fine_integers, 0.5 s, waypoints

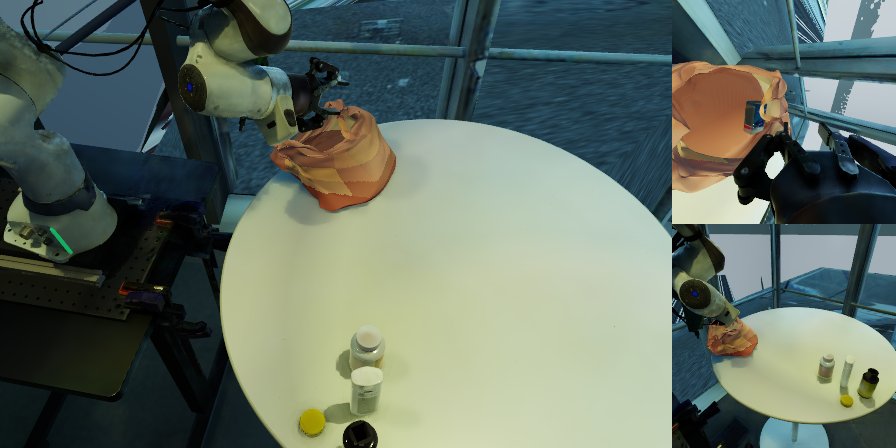R 502 264 188, 55 69 -48, 21 45 87, 56. Camera 655 -604 862, -11 63 -77, 98 18 0
50178,26436,18812,6627,23188,13189,5588

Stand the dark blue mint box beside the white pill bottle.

51979,29483,13359,5662,23769,13459,5563
